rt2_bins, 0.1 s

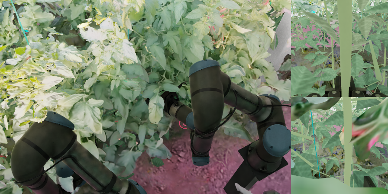R 518 -71 679, 92 25 -31, 26 -97 0, 55. L 592 372 694, 94 -20 -29, -22 -98 -4, 11. Camera -238 353 2193, 43 -23 -88, -47 -88 0

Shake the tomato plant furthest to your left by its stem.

0 128 128 128 128 128 128 96 145 128 127 128 128 128 255
